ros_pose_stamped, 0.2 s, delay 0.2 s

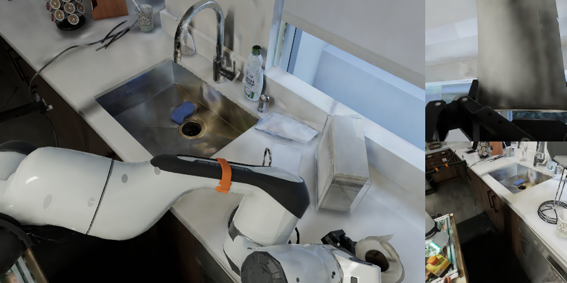R 665 -512 254, 74 -27 -62, 34 94 0, 88. Camera 259 -501 932, 42 50 -76, 76 -65 0
pose: {position: {x: 0.6652, y: -0.5118, z: 0.2539}, orientation: {x: 0.156, y: 0.886, z: -0.074, w: 0.430}}
gripper: {position: 0.0882}

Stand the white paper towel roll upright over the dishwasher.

pose: {position: {x: 0.6285, y: -0.4928, z: 0.2915}, orientation: {x: 0.155, y: 0.886, z: -0.075, w: 0.430}}
